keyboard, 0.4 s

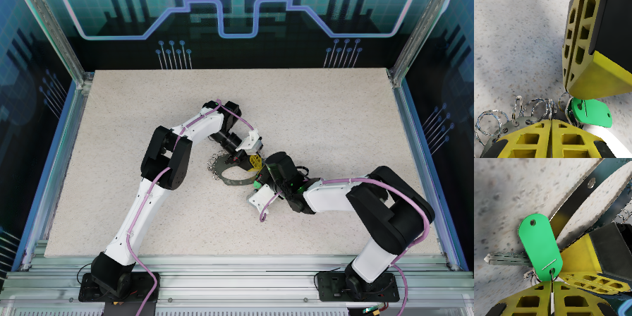R 78 913 480, -32 70 64, -73 -61 30, 3. L 58 933 511, 73 49 -49, -49 -13 -86, 2. Camera 953, -1 86 50, 100 1 0

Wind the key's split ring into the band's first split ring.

R> r1 x3 L> x2
